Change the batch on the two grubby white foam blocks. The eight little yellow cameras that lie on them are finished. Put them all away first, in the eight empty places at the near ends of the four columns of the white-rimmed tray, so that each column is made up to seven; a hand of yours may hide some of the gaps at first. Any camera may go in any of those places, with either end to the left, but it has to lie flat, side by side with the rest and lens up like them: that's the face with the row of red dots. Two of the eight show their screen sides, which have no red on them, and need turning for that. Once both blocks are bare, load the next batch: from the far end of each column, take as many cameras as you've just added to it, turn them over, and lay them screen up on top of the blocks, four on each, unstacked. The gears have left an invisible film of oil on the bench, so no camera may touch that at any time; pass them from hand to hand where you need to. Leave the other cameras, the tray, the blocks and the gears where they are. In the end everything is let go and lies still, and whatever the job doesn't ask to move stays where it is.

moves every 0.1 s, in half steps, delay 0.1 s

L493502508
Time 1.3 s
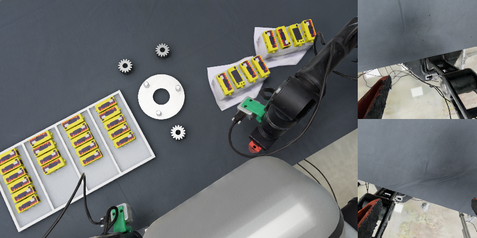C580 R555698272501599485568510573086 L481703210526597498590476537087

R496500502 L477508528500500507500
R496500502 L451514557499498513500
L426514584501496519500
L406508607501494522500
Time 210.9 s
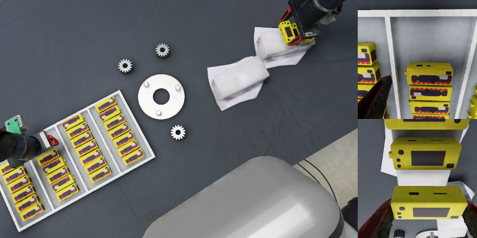C580 R573704344475596492528500404060 L407719263499600501587500549086

L502504497
hold
hold
hold
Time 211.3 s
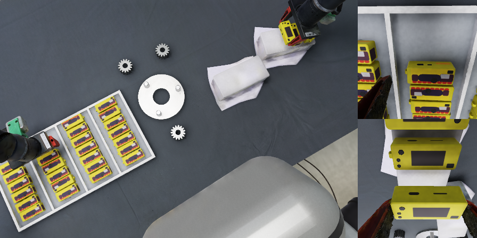C580 R573704344475596492528500404060 L408719263500600500587500550086

hold
R497508501 L500508500501502498500
R493516500 L502518501
R493518500 L500522500
R495518501 L500522500
R498520503 L501520503
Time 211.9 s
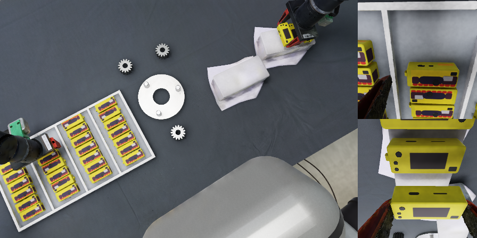C580 R572706344475596492528499404060 L408722262500600500587500549086

R499522502 L501522505
R497520501 L501522505
R497518501 L504522505
R499512502 L504514505500502500487
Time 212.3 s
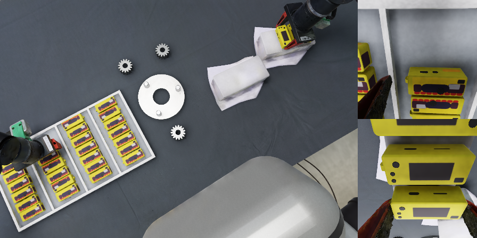C580 R572710344475596492528499404060 L407726261500600500587500550086

R499506502 L505508507500502500487
L504502509500502500492
L503500506
L503500506
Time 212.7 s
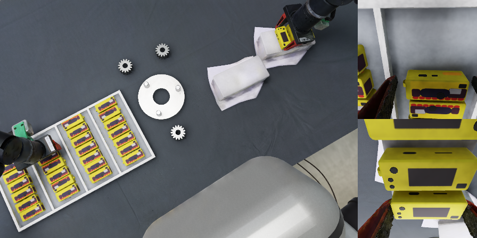C580 R573711344475596492528499404060 L407727262500600499587500549074

L501500505
L501500505
hold
hold
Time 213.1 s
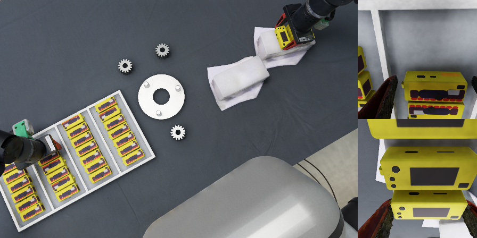C580 R572711344475596492528499404060 L408727262500600499587500549074

hold
R500502500 L497502501
R500504500 L500506500
R500504500500502500514 L500504500502500501473
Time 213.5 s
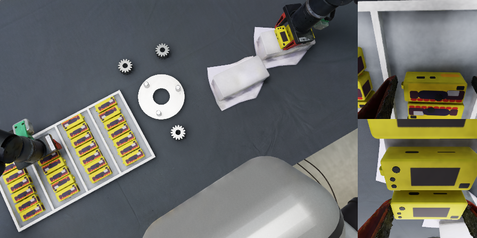C580 R572711345475596492528499404060 L407727262500600499587500549074

R500502500500502500513 L503504499500500500473
R500500500500500500511 L501502498500500500484
L501502498500500500488
L503502499501500498488
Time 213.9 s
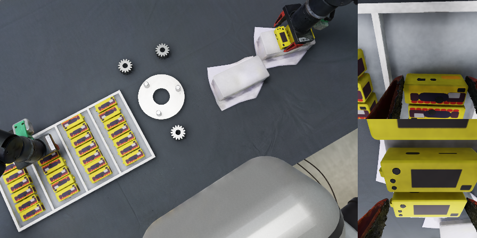C580 R572712345475596492528500404072 L407727262499600500587501548060

L501502498500500500488
hold
R501492498 L500490500
R501484498 L499478502
R500472500 L499460506
R500464500 L494448506
R485462494497498512500 L503442515501492491490
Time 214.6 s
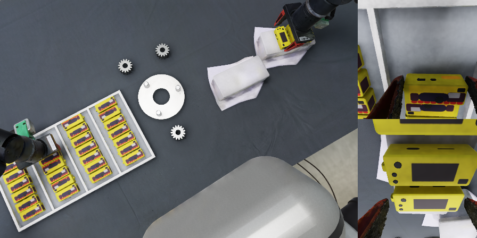C580 R572709345475597492528500404072 L409725262500600499588500548060

R470462487496494523500 L516444521501486482490
R451456481495490532514 L535440532502482473490
R436448475495490536514 L546432540502478469490
R429444471493490540509 L555428548501478466490
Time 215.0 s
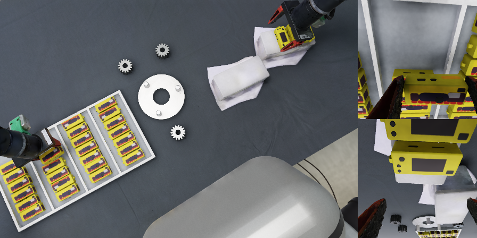C580 R565702341460591487532501405081 L414716264516599498581488557060

R429446471493488540500 L559426550500480468490
R431446472494488538500 L560428548500480468490
R429446471492488537500 L560428548503480467490
R427446470491488539500 L558428547503478467490
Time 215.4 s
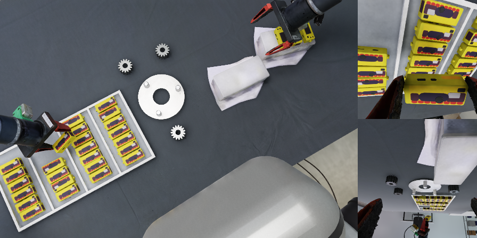C580 R551692336439576479539506408085 L427704272539592501567471568060

R424446468493488540500 L559428546500478468490
R426448469492488537500 L560428544500478468490
R427450467492488537500 L562430545501480466490
R425452466491488539500 L560430544501480466490
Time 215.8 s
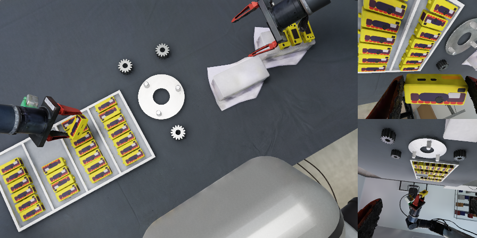C580 R537681330422556471544514411085 L439692280559580509546457578060

R428452465490488538500 L560430544500478468490
R427452467491488536500 L561430542501478466490
R426454469491488536500 L563428539501480466490
R426454469490488538500 L564430537499482465490
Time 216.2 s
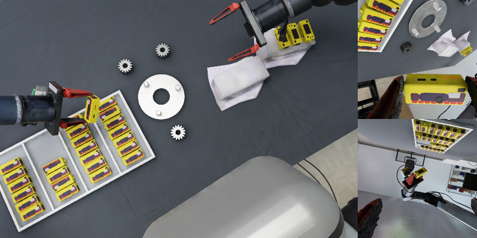C580 R523670324413531461546522414085 L450680288574564520521450584060

R426454469490488538500 L564430537501482466490
R425452466491486536500 L566430538501480466490
R426452464492486537500 L568430535499480465490
R424450463491486539500 L566432534499482465490
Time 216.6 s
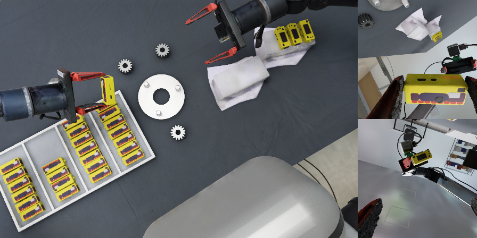C580 R509661319412506454546530416085 L462668296583545532495448585060

R426452464490486538500 L567436532498482467490
R425452461490484538500 L567436532498482467490
R425450461490484538500 L570434531499482465490
R440460468492486534500 L553450524497484468490
